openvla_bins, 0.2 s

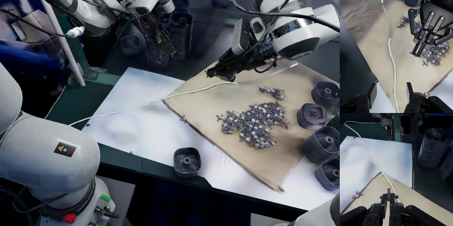R 135 -130 797, -71 24 66, 23 -81 53, 10. L 18 -198 795, 61 50 61, 16 68 -71, 53. Camera 725, 0 -56 -83

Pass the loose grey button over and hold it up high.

127 122 129 128 122 133 1 142 134 126 141 159 138 152
